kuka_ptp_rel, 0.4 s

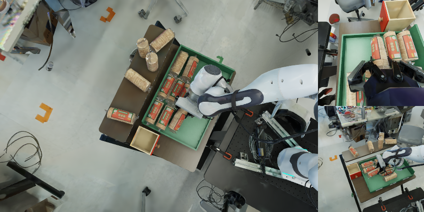R joints -40 46 41 -113 7 147 74, 607 87 71, 1 55 -84, 100 2 3, 55. Camera 655 237 1225, 6 -11 -99, -85 -52 0

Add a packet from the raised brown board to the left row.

PTP_REL {A1 2.12, A2 1.43, A3 -1.50, A4 2.96, A5 -0.02, A6 -1.00, A7 0.13}
GRIP(15.5)
